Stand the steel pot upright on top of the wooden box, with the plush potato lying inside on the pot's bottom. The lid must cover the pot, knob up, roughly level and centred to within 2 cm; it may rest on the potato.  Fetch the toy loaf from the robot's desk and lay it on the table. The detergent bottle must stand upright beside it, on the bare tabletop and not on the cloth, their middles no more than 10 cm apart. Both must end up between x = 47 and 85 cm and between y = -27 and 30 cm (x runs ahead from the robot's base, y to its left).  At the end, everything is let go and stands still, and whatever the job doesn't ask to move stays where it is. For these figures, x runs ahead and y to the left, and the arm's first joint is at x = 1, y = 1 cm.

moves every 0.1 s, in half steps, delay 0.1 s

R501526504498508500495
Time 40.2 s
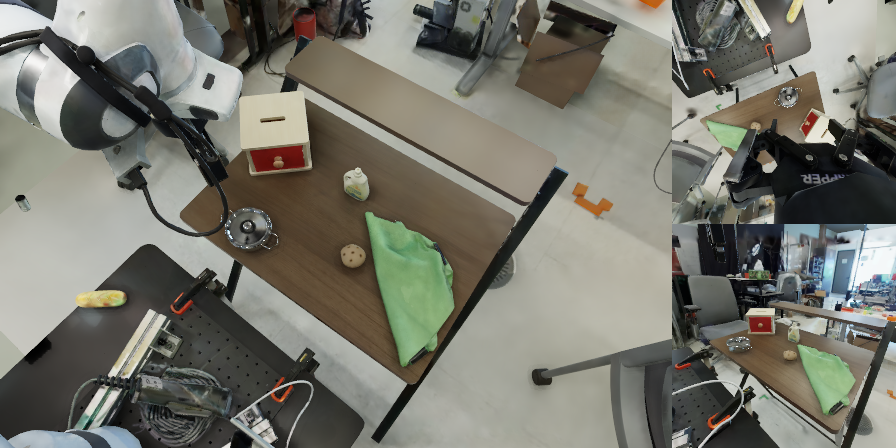C562 R444651356498599511446489583088e395549246

R504550510496514501495
R504578513496522501486
R507598515494526499490
R509606515493528497492
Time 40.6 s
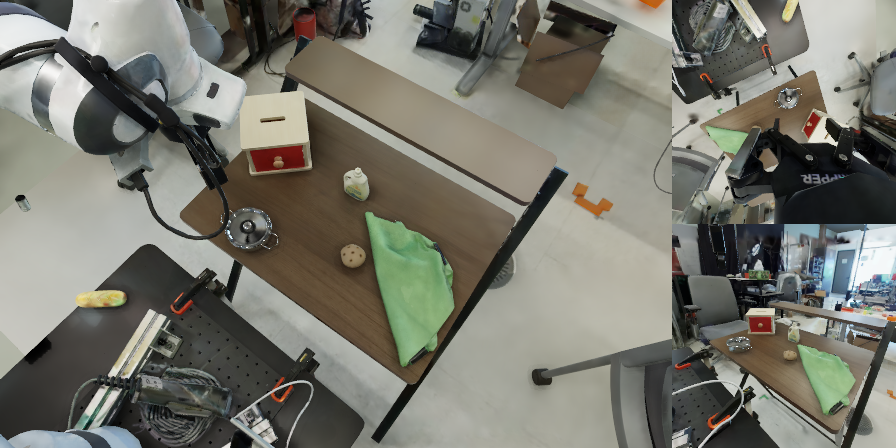C562 R444658357497599510453490588073e398549250

R510580511495522497500
R510576511495522497491
R512578510495526497491
R512588510495528497492
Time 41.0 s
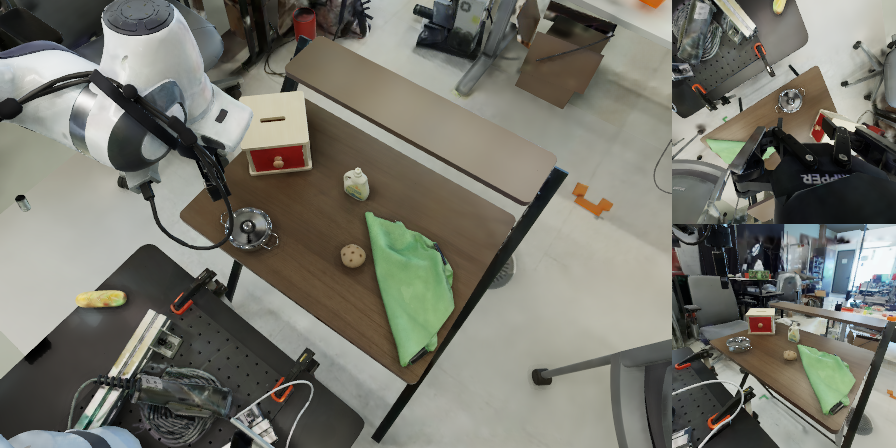C562 R444671359498600507463492593064e404550258

R509572507496522499500
R508576509496522499490
R510580511496524499490
R510588512496528499490
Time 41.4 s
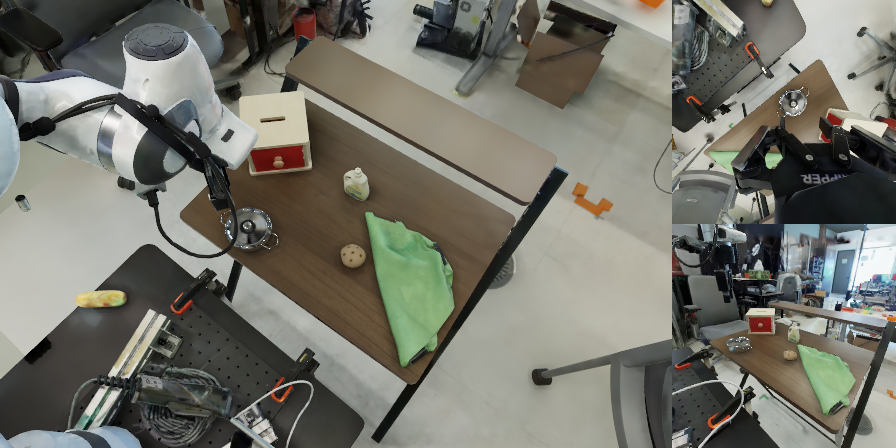C562 R445681360499600505472495596060e409552265

R508572513496522499500
R508574513496522499491
R511568516496522499491
R511566516498522498493
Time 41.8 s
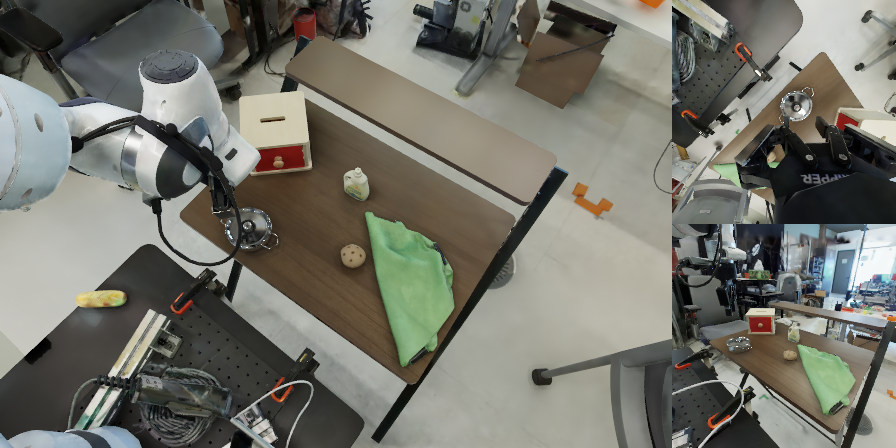C562 R445694361500600502485498599045e415555273

R511562516498520500500
R511552514498516500500
R510542512498514498495
R508532513498512498495
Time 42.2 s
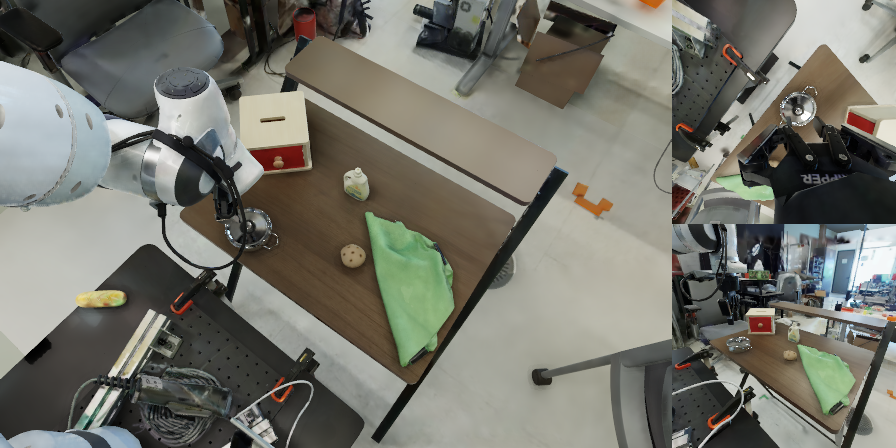C562 R445703362499600501493499600045e420558279

R506526511500510498495
R506522509500508498500
R507520507500508498500
R507520507500508498500
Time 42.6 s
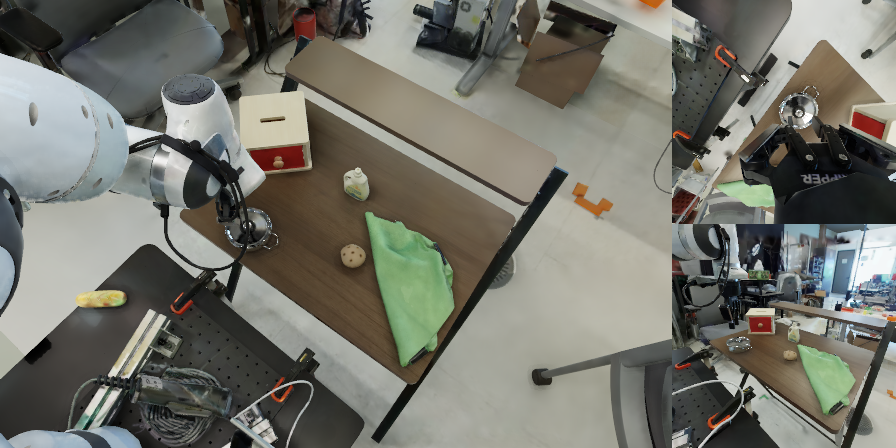C562 R445706362499600500497500600040e422560282

R507520507499508496500
R507516507499506496500
R505510507
R505504507
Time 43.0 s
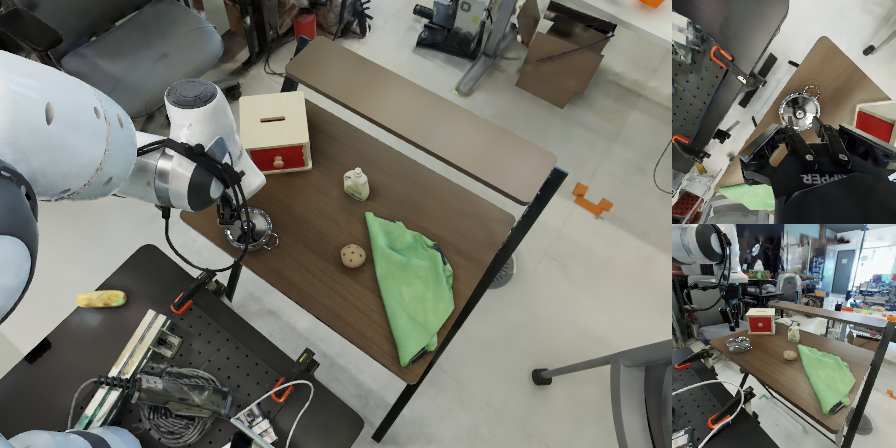C562 R446709363499600499499501600040e423561283

R507502505
R507500505
R505500503
hold
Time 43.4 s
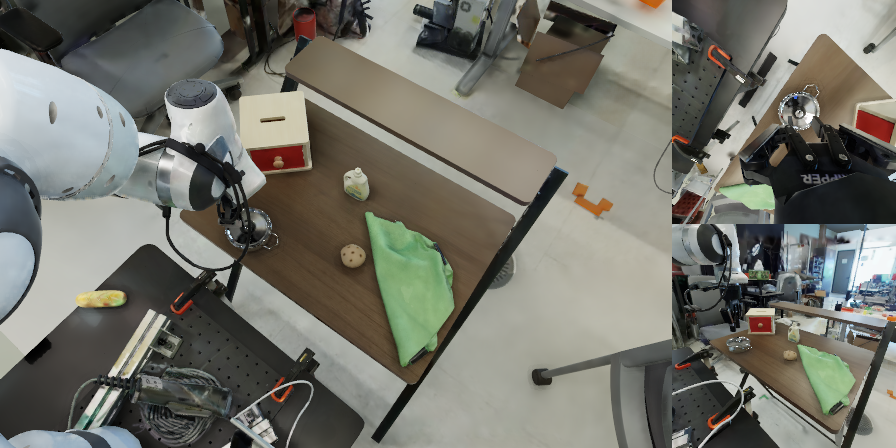C562 R446709363500600500500500600040e423562284

hold
hold
hold
hold
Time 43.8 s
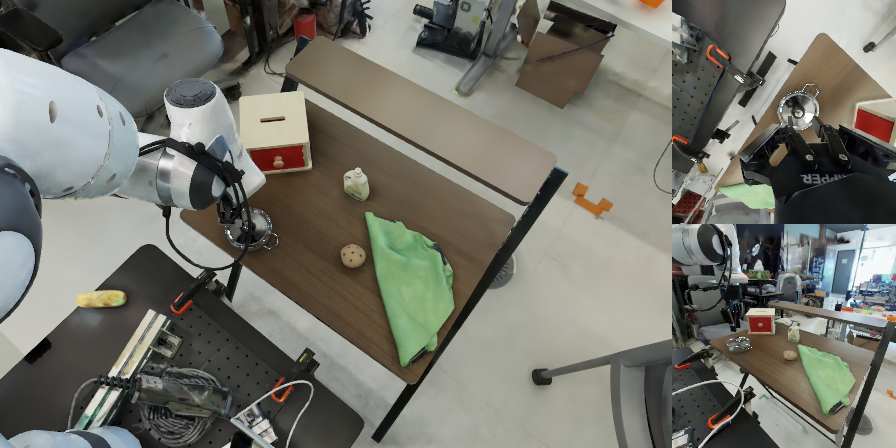C562 R446709363500600500500500600040e423562284

R504522501
R507544505
R507542503
R503550504
R503546506
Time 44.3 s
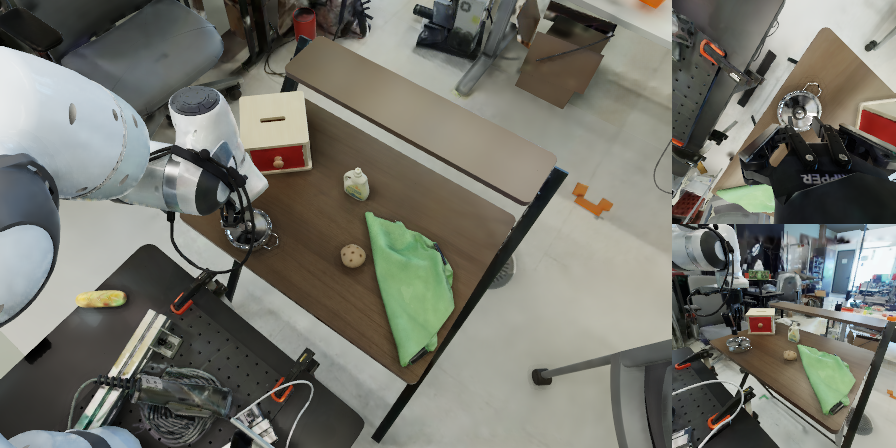C562 R447714363500600500500500600040e425564287

R501542506
R501534504
R501528504
R501524504
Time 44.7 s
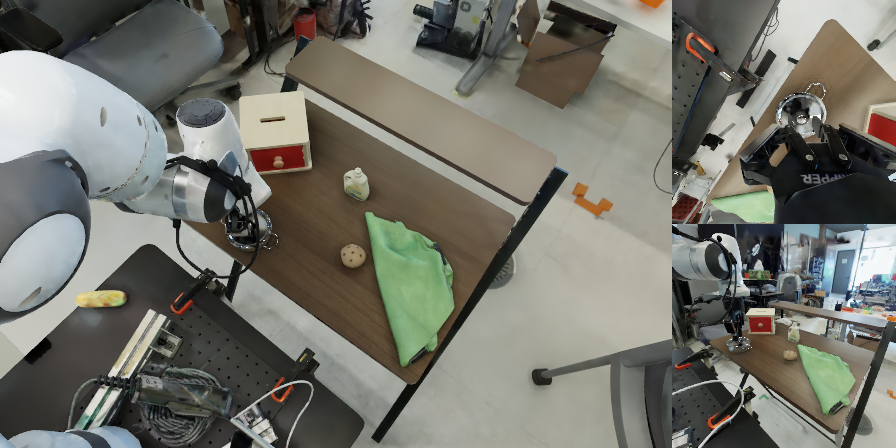C562 R447720363500600500500500600040e427567291

R500520502
R500520502
R500520502
R500522500
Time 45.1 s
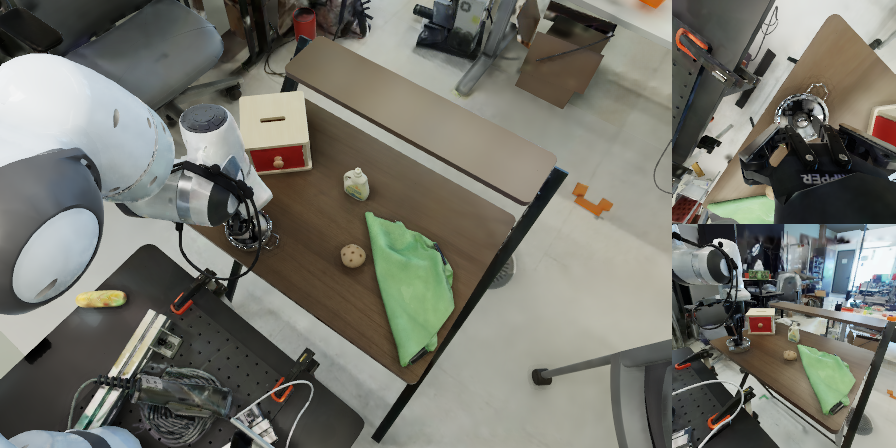C562 R447722364501600500500500600040e428569292

R500522500
R498522498
R498522498
R497522496
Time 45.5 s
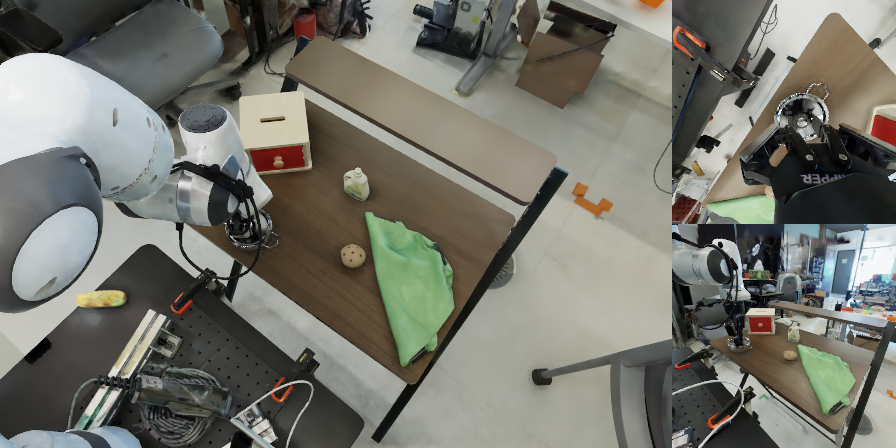C562 R448722364501600500500500600040e428569293

R497522496
R497522496
R497520496
R497520496
R497520496
R497520496498500502460
R497520496498500502460
R497522494498500502462
R496522490498500502472
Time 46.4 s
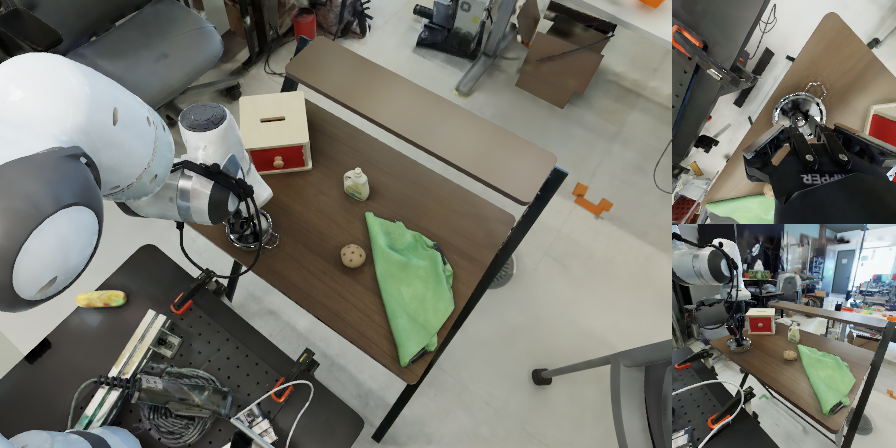C562 R448722365501600501500499600019e428569293

R496520490498500502481
R494518491498500502482
R494518491498500502482
R494518491498500502482
R494518491
R494518491
R494518491
R494518491
R496490490
R496462490
R527430504
R557400515
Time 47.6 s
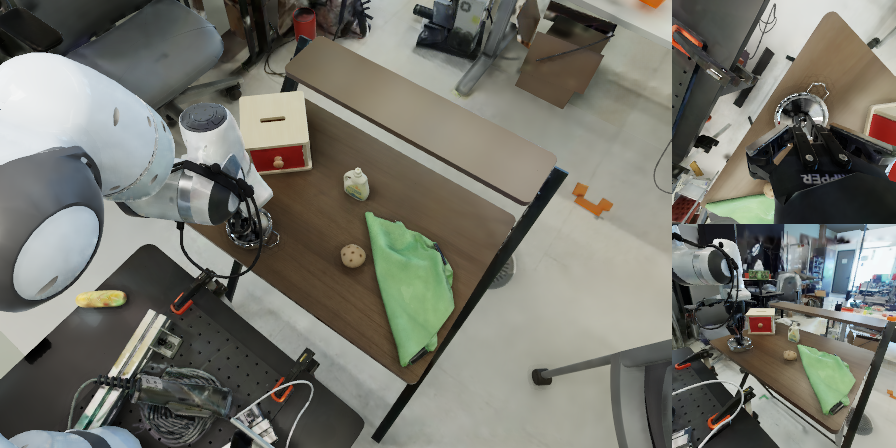C562 R449721365501600501501499600018e428568292

R581408523
R591428523
R587456524497496507490
R560480516497496507490
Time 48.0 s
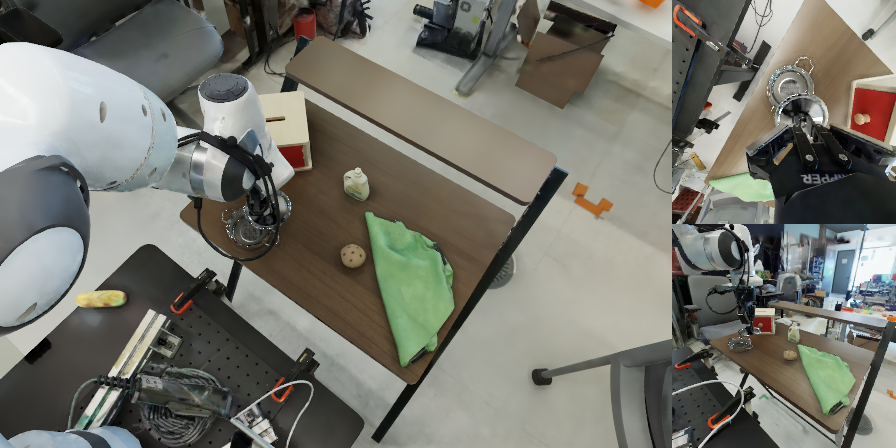C562 R463710370503600501502499600018e429567289

R552510520497496509490
R548538522497496509490
R553554526497496509490
R546548521497496507490
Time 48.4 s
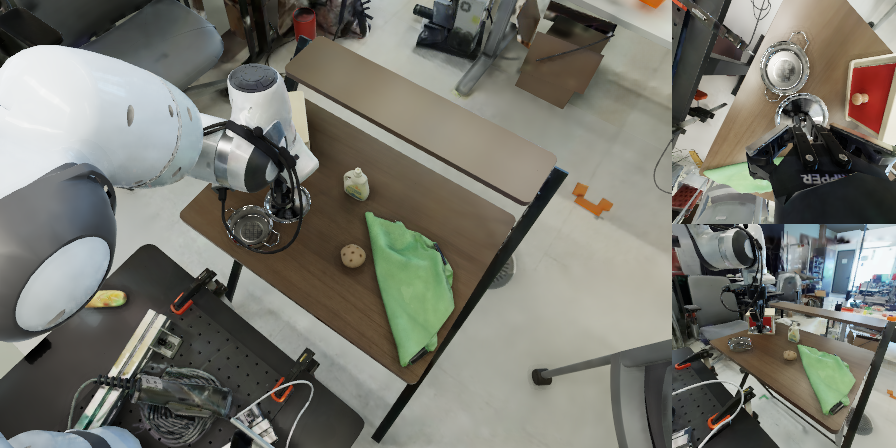C562 R471712373503600501502499600018e433570291

R535552516497496507490
R522550512499494506490
R514548510499494506490
R510542509501494504490
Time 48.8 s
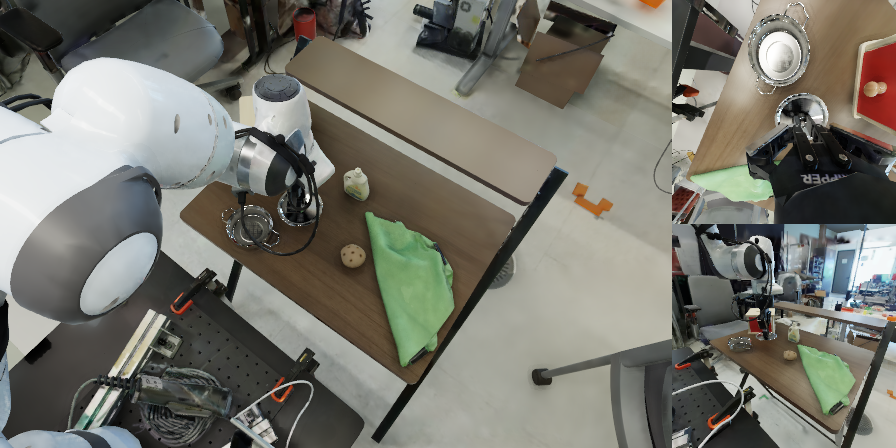C562 R476720374501600499502501600018e437577295

R510536509
R509524507
R507518505
R507516503
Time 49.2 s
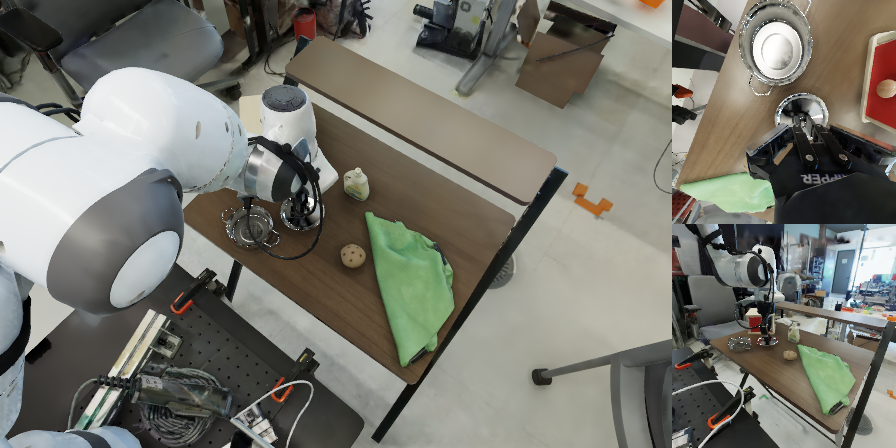C562 R477725375501600500503500600018e440580298

R504514501
R502516502
R502518502
R502512502
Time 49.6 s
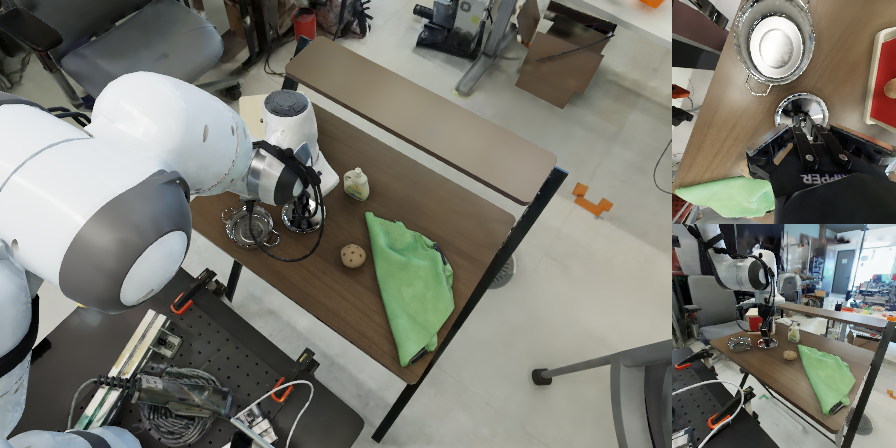C562 R477728375500600500503500600018e440582299

R502506502
hold
R503496504
R502496502
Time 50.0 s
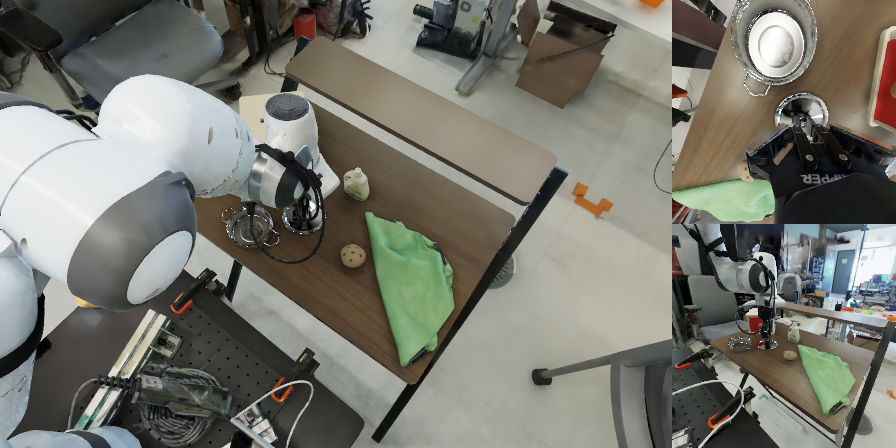C562 R477729375500600500501500600018e441583299

hold
hold
hold
hold
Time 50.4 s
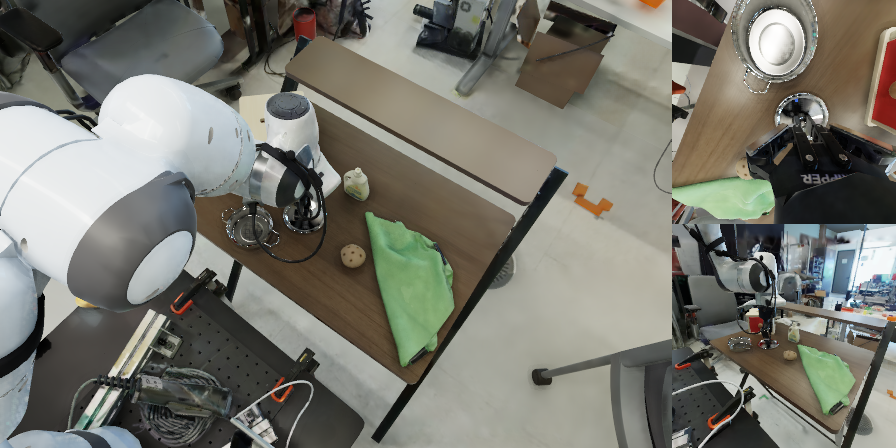C562 R477729376501600500500500600018e441583299

R498500498498502502520
R498500498498502502520
R498500498498502502520
R498500498498500502512
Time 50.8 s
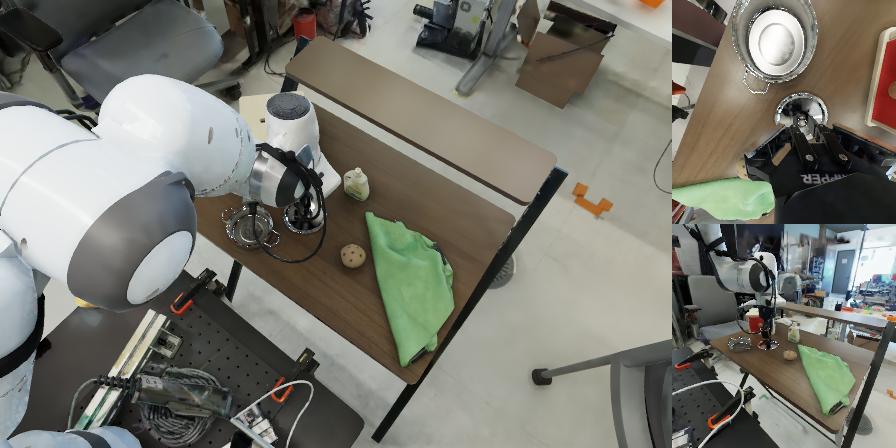C562 R477729376500600500500500600034e441583299

hold
hold
hold
hold
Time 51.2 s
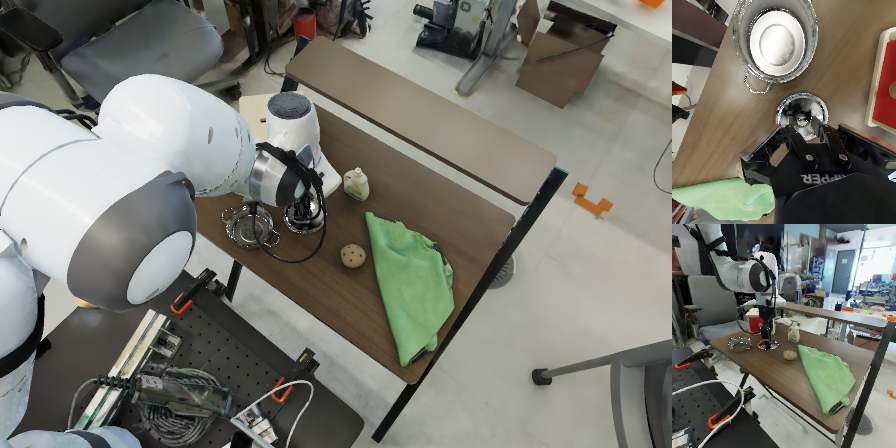C562 R477729375500600500500500600038e441583299

hold
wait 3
R498478502
R498458500
R474428500
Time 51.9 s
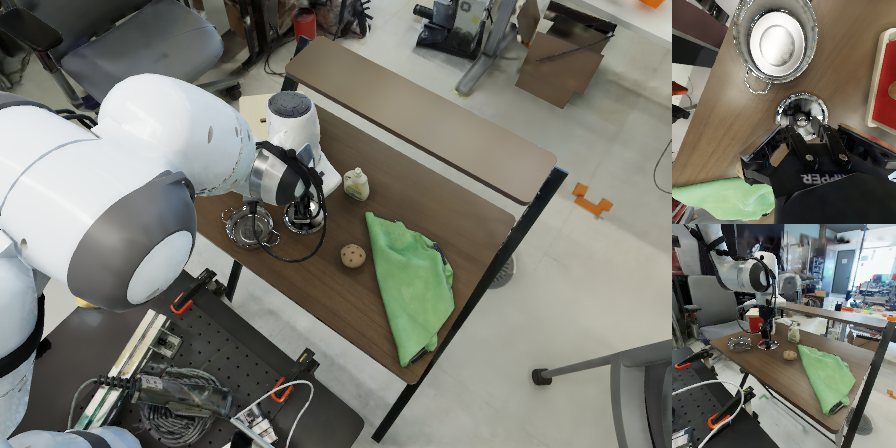C562 R477728376499600499500501600038e440582299

R451404496
R425406490
R408420481
R404440474
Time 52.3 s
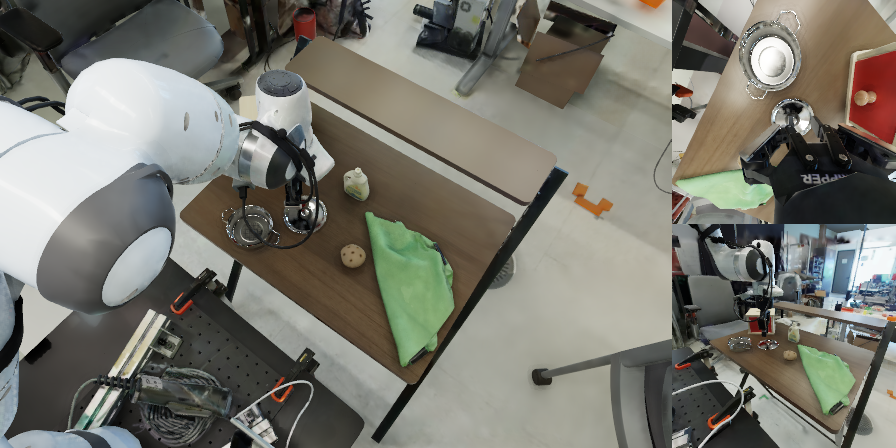C562 R472719379498600500498500600038e437578297

R406460469499506496500
R416472470499506496500
R431478473499508496500
R443480477501508496500
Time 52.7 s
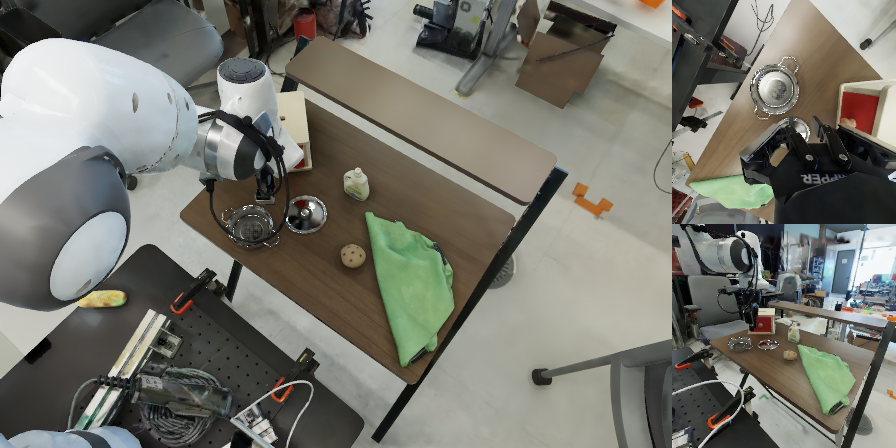C562 R457714378498600499497501600038e430572294

R456482481503508495500
R471484483503506495500
R477490484503506495500
R481494485503506495500
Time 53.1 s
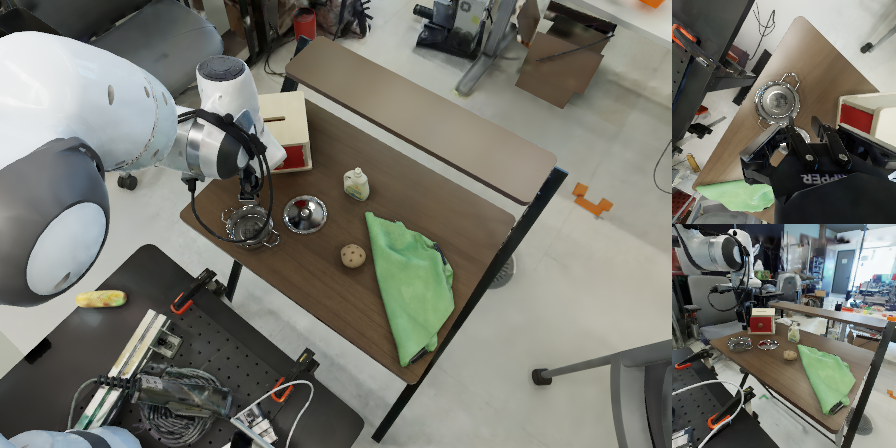C562 R452713377498600498498502600038e428570294

R482500487503506495500
R480502489505506495500
R480502491505506495500
R482504491505506495500
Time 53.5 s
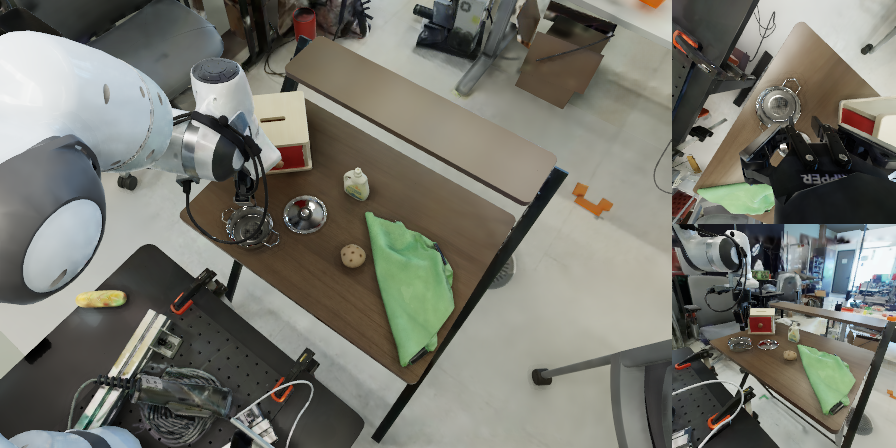C562 R449714377498600498498502600038e427570294

R488500490503506495500
R492498491503506495500
R497496492503506495500
R499496492503504495500
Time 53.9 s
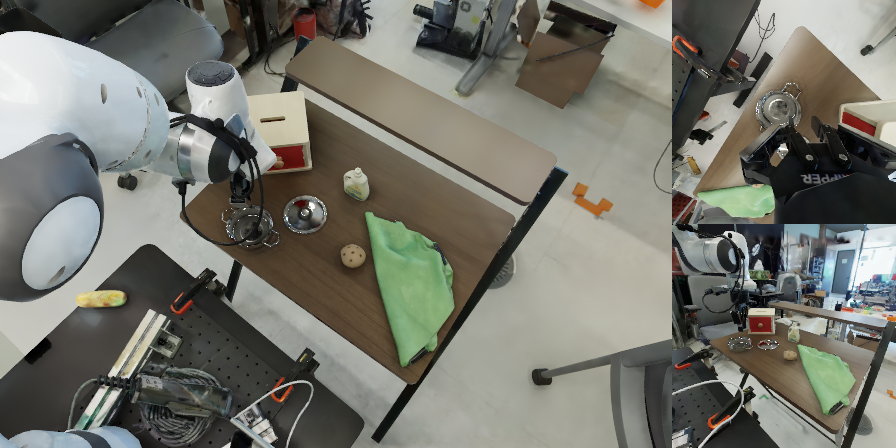C562 R448714376498600498498502600038e427570294

R499496492503504495500
R499496492503504495500
R499496492503504495500
R501494492
R503492493
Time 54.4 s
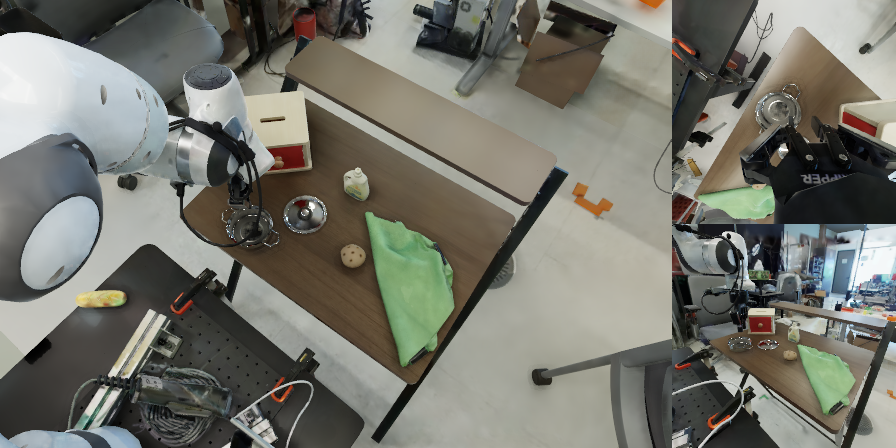C562 R447715376499600500500500600038e426569294

R503492495
R504494497
hold
hold
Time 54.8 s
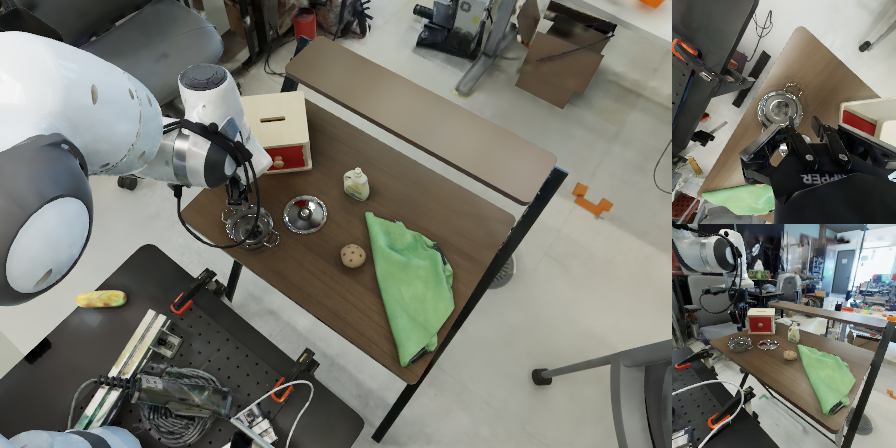C562 R448713375500600500500500600038e426568293

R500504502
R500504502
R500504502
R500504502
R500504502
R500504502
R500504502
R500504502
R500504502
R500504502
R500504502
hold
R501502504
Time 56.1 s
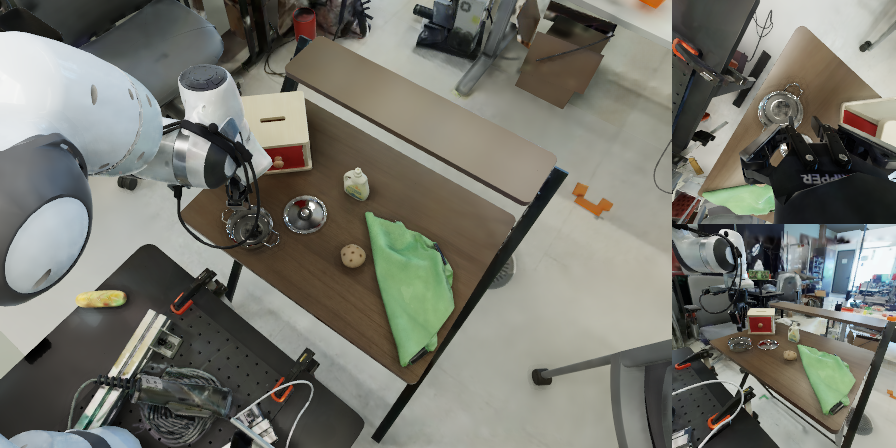C562 R447714375500600500500500600038e426568293

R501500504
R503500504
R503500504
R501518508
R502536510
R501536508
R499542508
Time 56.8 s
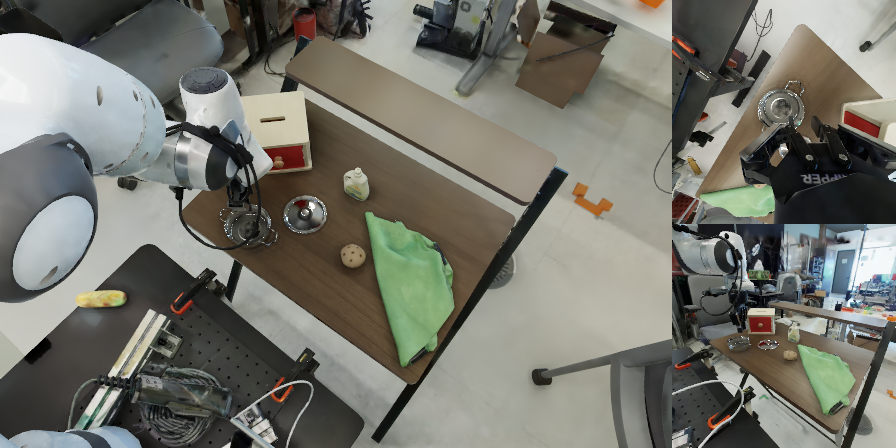C562 R448717375500600500500500600038e426570295

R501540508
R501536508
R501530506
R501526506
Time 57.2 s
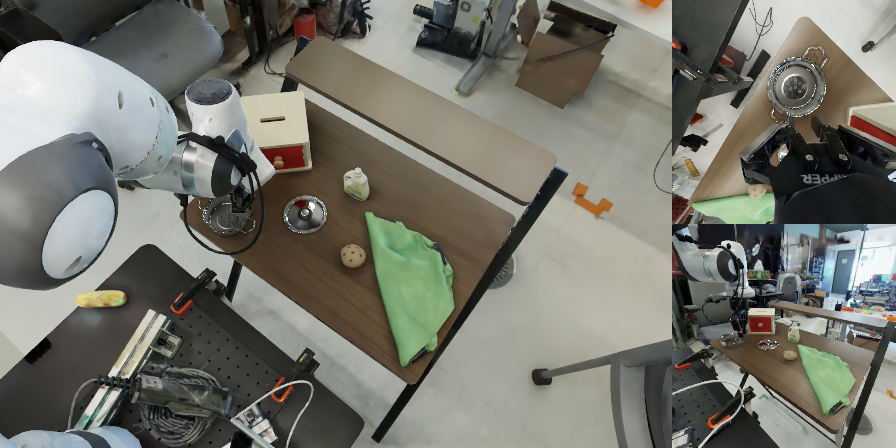C562 R447723376500600500499500600038e428573298

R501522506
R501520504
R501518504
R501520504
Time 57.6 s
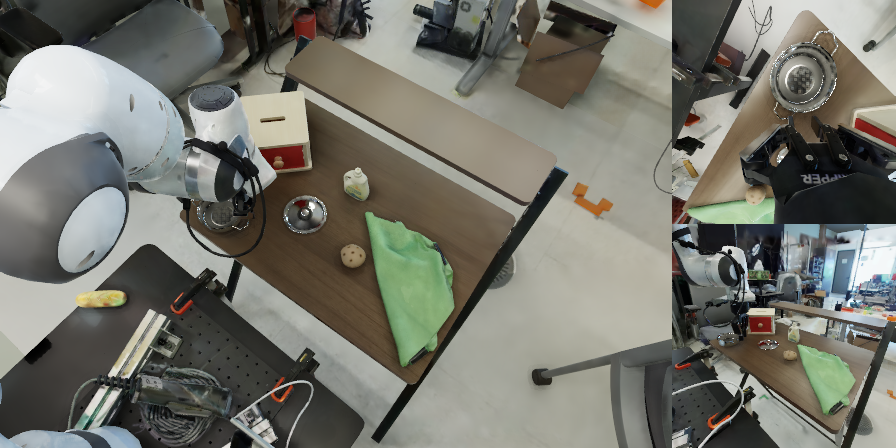C562 R448725376500600500499500600038e429575299

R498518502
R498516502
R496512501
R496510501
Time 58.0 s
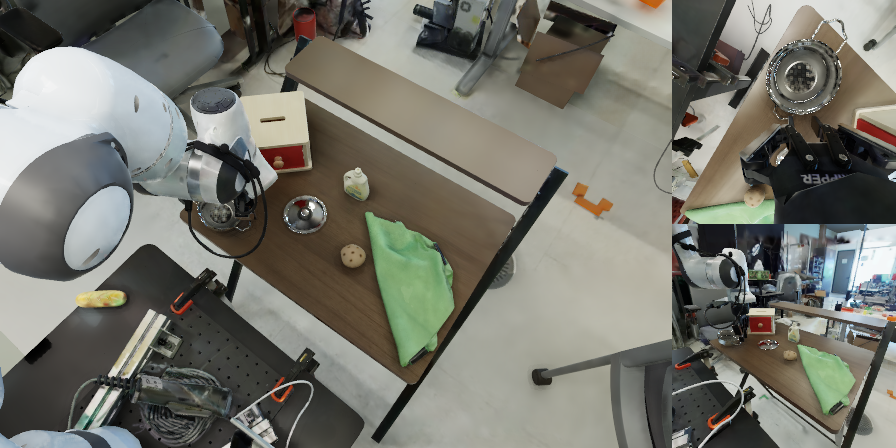C562 R448727376500600500499500600038e429576300

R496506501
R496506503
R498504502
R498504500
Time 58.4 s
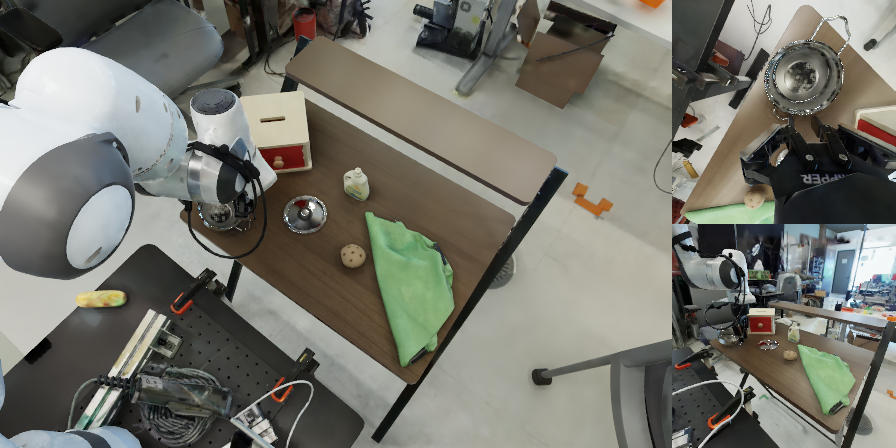C562 R448727376500600500500500600038e429576301

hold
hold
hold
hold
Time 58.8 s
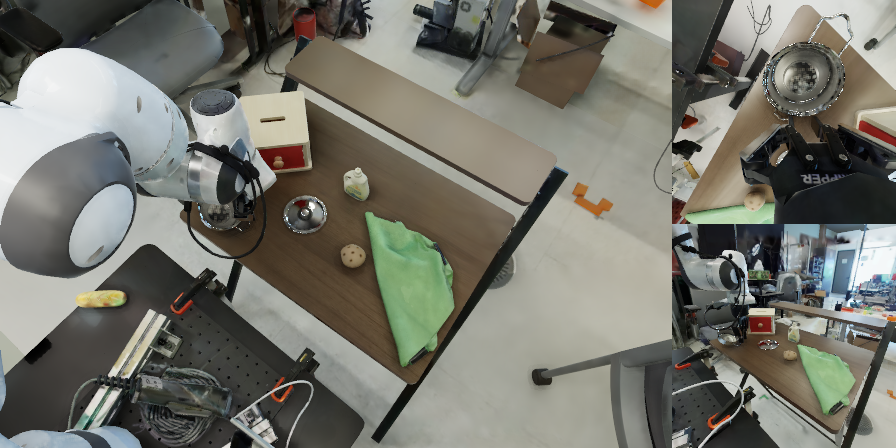C562 R447728376500600500500500600038e429577301

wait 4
R502492500
R502486500
R502482500
R500476498
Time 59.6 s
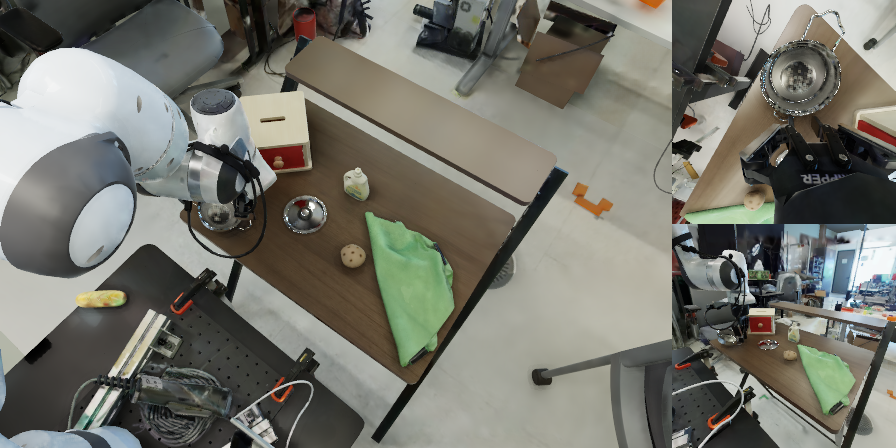C562 R448728377500600500500500600038e429577301

R499472494
R499468492
R496466490
R496466487
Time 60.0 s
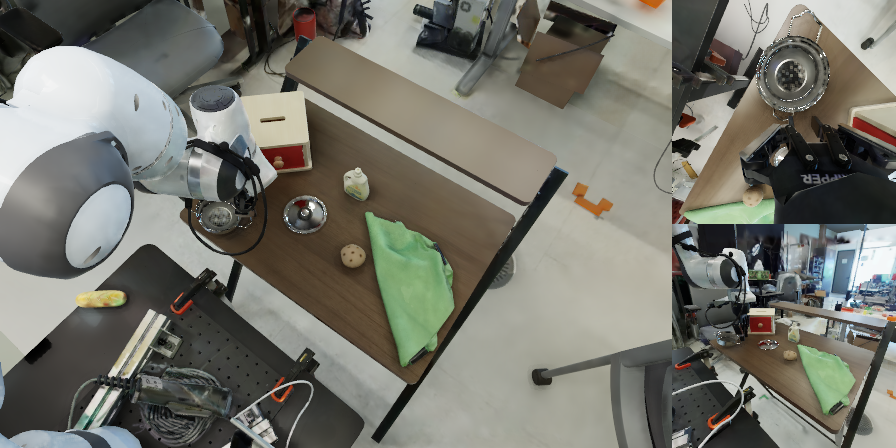C562 R448726378501600501500499600038e428576300

R491452485
R487438484
R461410496
R437388509
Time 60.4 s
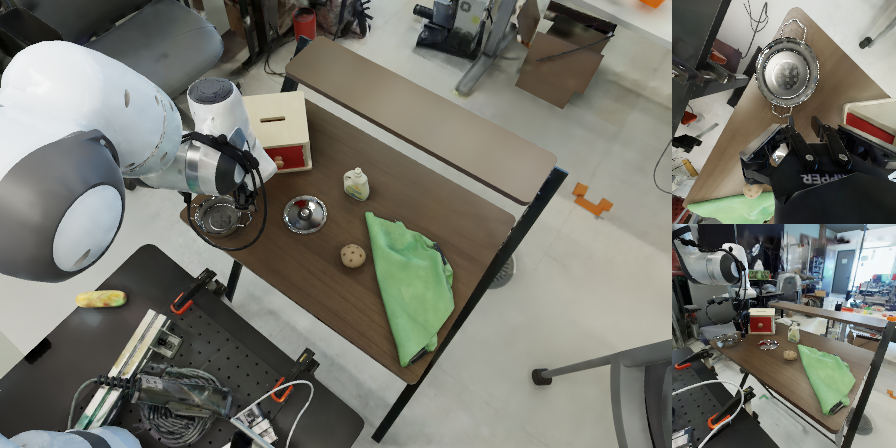C562 R449720379502600501500499600038e426573298

R416408516
R413438515
R421470511
R436490507495502505500
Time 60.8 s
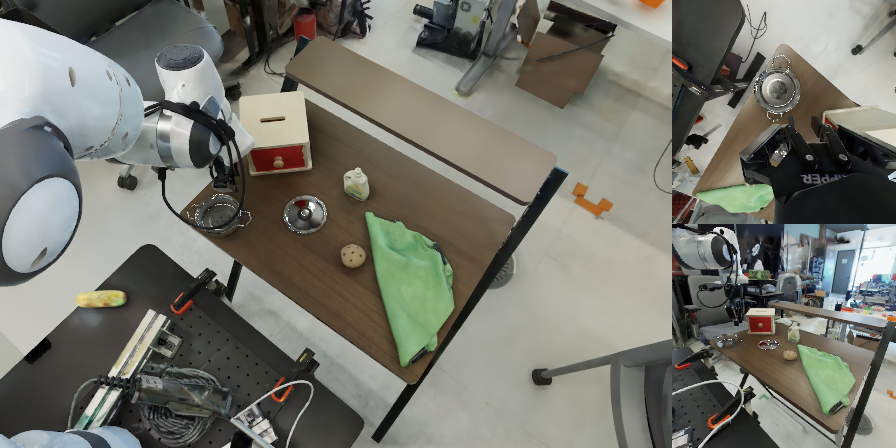C562 R438710385502600502499498600038e422569295

R454496502495502505500
R468504501495502505500
R474508502497502505500
R478514502497502505500
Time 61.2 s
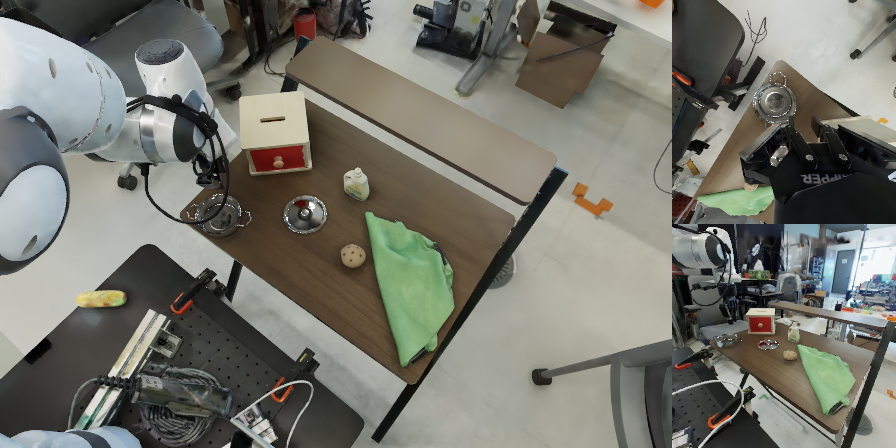C562 R433710386502600501499499600038e420569296

R480516503
R481516505
R481516507
R483516507
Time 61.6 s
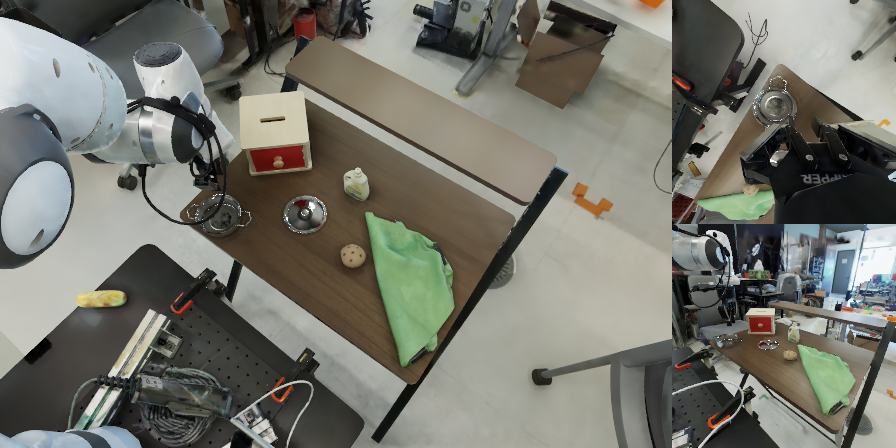C562 R430713386501600500500500600037e420570298

R487510506
R491506506
R495502505
R494500503
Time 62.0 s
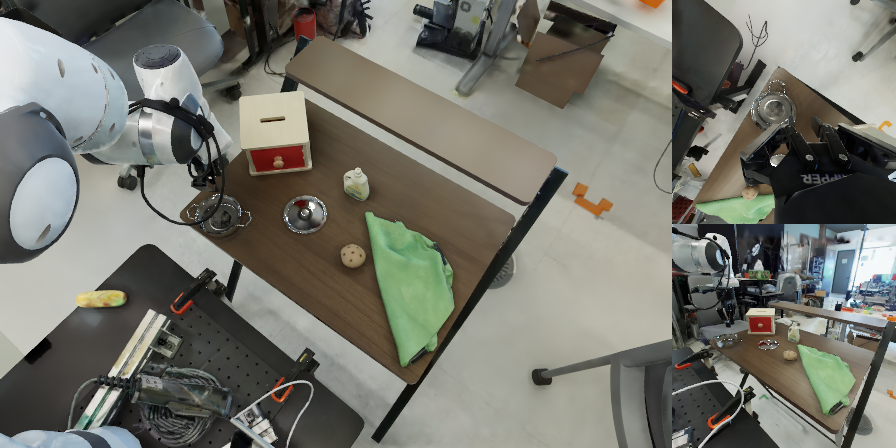C562 R429714386501600500500500600037e420571299

R496500503
R494500503
R494500501
R494500501
R496500501
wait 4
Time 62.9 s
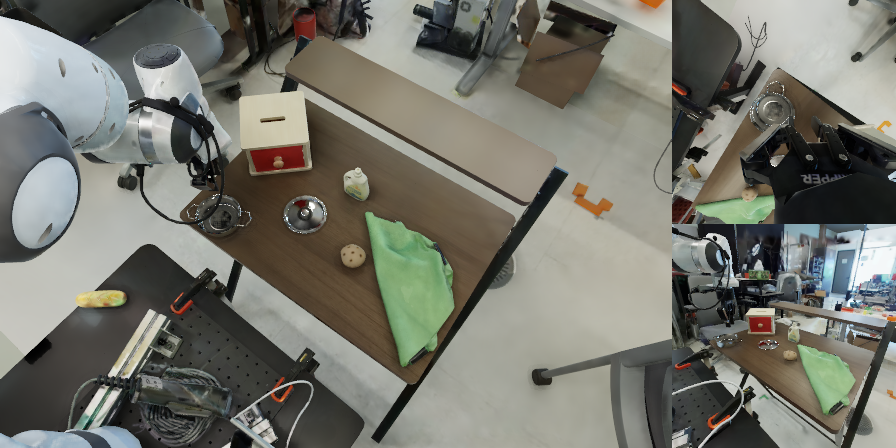C562 R429714387500600500500500600037e420571299

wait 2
R504518489
R507534481
R507532481
R509540482
R510540484
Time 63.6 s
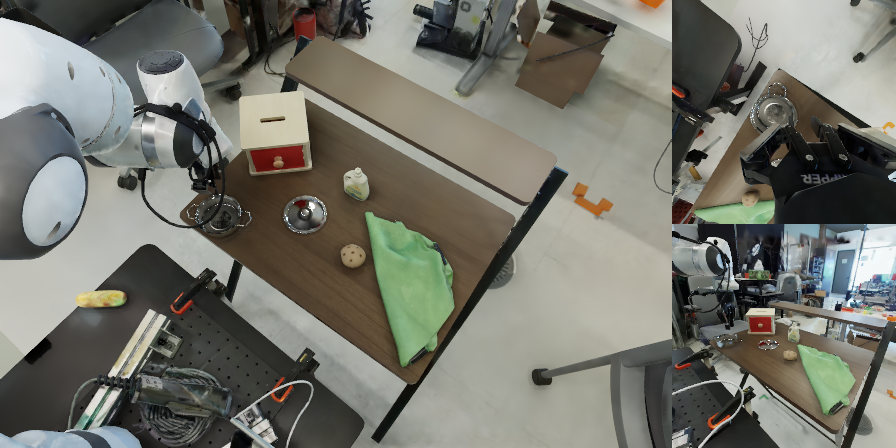C562 R428718385499600499501501600037e420573301

R510538486
R510532488
R509526490
R509522492
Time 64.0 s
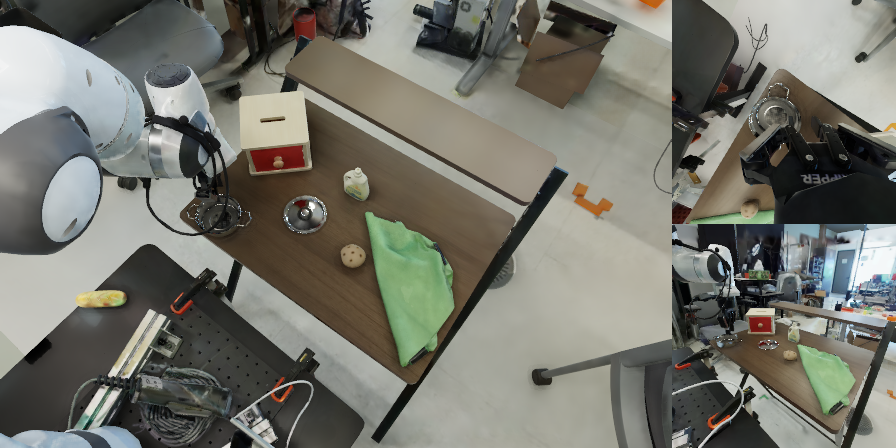C562 R428723384498600499502501600037e422575303

R509520494
R509520494501496494500
R510520496501496494500
R510518496501498494500
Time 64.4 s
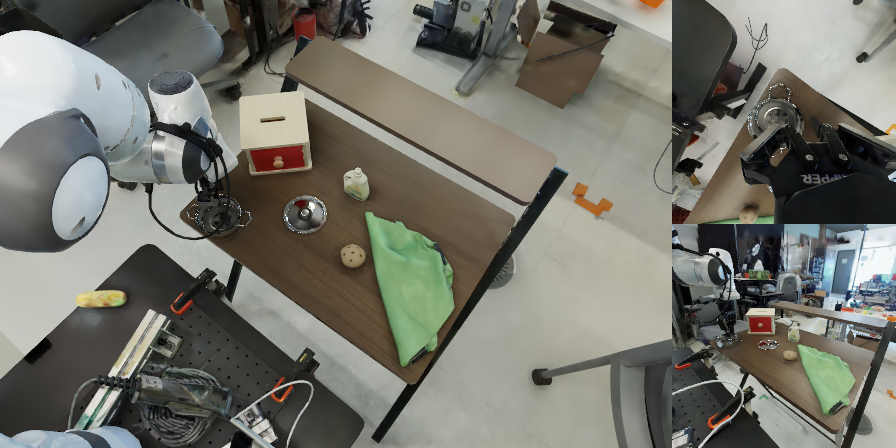C562 R428726384498600499501501600037e422577304

R510512498
R510506500
R510502500
R511500502
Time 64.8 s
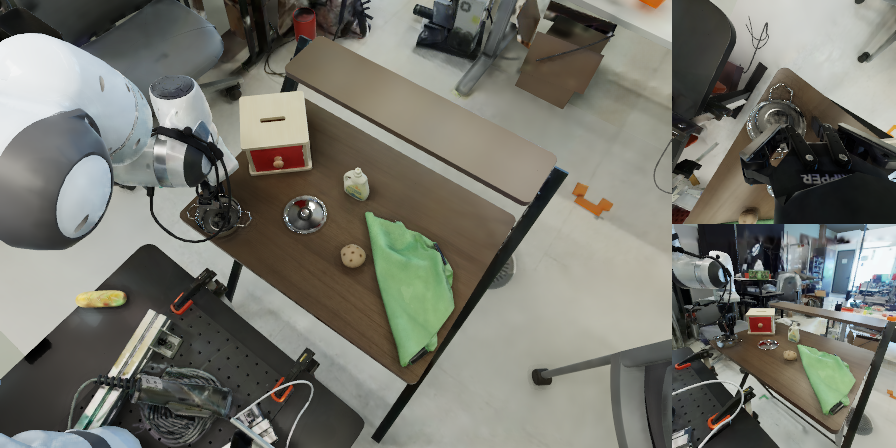C562 R429728384498600499501501600037e422578305

R508500501
R504500499
hold
hold
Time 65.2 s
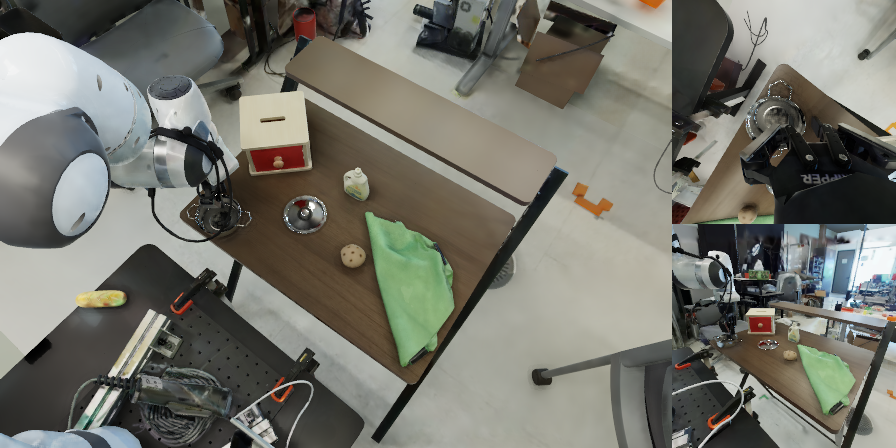C562 R430728384500600500501500600037e421578305

hold
hold
R500500498500500502462
R500500498500500502462
